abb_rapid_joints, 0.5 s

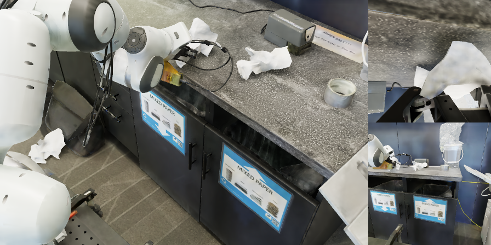R joints 32 46 -8 -106 15 207 -2, 755 291 37, 79 20 -57, -24 97 1, 39. Camera -28 -452 752, 51 50 -70, 70 -72 0
MoveAbsJ [32.0,45.7,-8.4,-105.7,14.9,206.5,-1.9], vmax, fine, tool0;
g_MoveTo 39.5;

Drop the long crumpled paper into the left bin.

MoveAbsJ [41.4,28.3,-8.8,-136.0,21.3,218.6,-3.3], vmax, fine, tool0;
g_MoveTo 0.1;
